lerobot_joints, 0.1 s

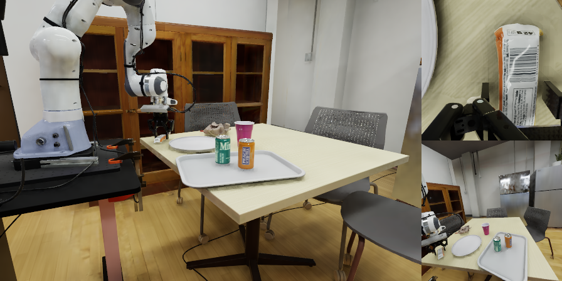R joints 21 32 11 -135 -27 165 -1, 393 287 17, 0 -1 -100, -83 56 0, 58. Camera 118 -954 317, 40 88 -25, 91 -41 0
{"j1.pos": 20.6, "j2.pos": 31.9, "j3.pos": 11.3, "j4.pos": -135.0, "j5.pos": -27.2, "j6.pos": 164.6, "j7.pos": -1.4, "grip.pos": 67}

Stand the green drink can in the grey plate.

{"j1.pos": 17.2, "j2.pos": 26.0, "j3.pos": 15.3, "j4.pos": -137.3, "j5.pos": -23.8, "j6.pos": 160.7, "j7.pos": -3.6, "grip.pos": 66}
